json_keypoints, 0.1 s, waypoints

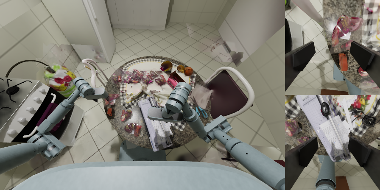R 337 -108 203, 14 -3 -99, -14 -99 1, 73. L 526 321 98, 17 0 -99, 8 -100 1, 85. Base. Head 0 60. Camera 173 -1 792, 50 0 -87, 0 -100 0
{"right": {"points": [320.5, -104.9, 321.5, 343.8, -62.1, 202.4, 330.5, -154.1, 203.0]}, "left": {"points": [505.8, 320.7, 216.1, 530.3, 268.9, 98.4, 521.7, 373.2, 97.2]}, "base": [0.0, 0.0, 0.000], "head": [0.000, 1.048]}

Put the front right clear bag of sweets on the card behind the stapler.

{"right": {"points": [320.6, -105.5, 321.5, 344.1, -63.8, 202.4, 330.7, -154.0, 203.1]}, "left": {"points": [518.9, 333.5, 244.6, 525.6, 279.8, 124.7, 520.5, 387.5, 124.6]}, "head": [0.000, 1.045]}
